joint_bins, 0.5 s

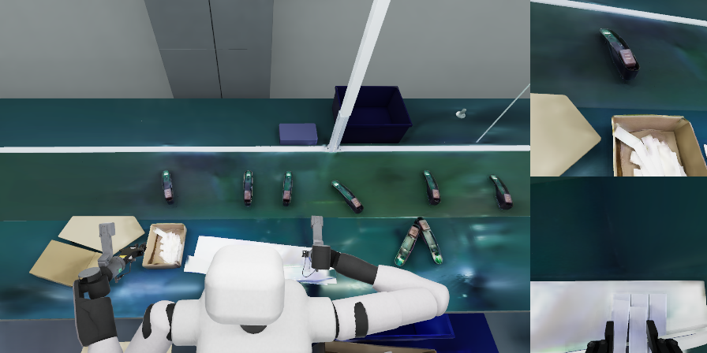R joints 31 72 -64 -135 122 16 -74, 297 -226 58, 34 -5 -94, -12 -99 1, 32. L joints 43 32 -47 -119 -40 53 -31, 319 448 115, 70 -16 -69, -4 -98 19, 25. Camera -120 -10 1258, 55 -2 -83, -2 -100 2

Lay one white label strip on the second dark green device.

119 114 118 131 110 107 119 94 128 128 128 128 128 128 128 94
